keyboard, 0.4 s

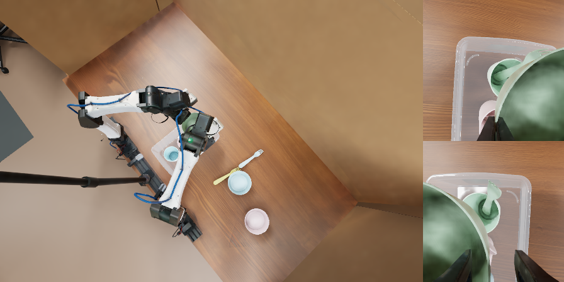R -34 933 233, 11 93 34, 65 19 -73, 33. L -115 929 320, 38 92 9, 70 -22 -68, 3. Camera 1168, 0 98 22, 100 0 0

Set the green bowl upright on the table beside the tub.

R> d26 r2 s55 i2 e1 j2 L> a26 r3 w26 k2 e1 l2 x3
